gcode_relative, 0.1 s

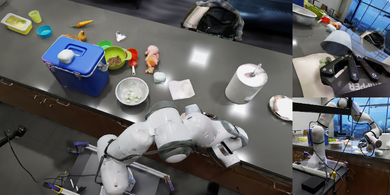R 469 -343 87, 80 56 -21, 60 -70 39, 5. Camera -138 -203 1141, 49 16 -86, 32 -95 0

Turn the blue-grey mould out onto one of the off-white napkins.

G91 G1 X0.6 Y0.5 Z0.8 A-0.4 B0.6 C0.0 S0.0
